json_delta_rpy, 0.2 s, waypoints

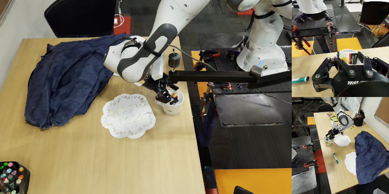R 372 157 105, -80 12 -59, 15 99 0, 65. Camera 543 844 951, -4 -63 -78, -100 6 0

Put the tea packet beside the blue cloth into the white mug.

{"arm": {"position": {"x": 1.7, "y": 1.4, "z": -0.8}, "rotation": {"roll": -0.3, "pitch": -0.2, "yaw": -0.1}, "grip": 0.28}}
